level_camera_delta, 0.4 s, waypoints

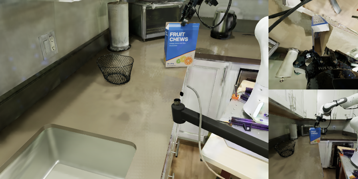R 264 289 1193, -41 91 -2, 2 -1 -100, 49. Camera 540, 0 52 86, 100 0 0

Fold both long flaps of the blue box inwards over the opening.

R499504500502500500481
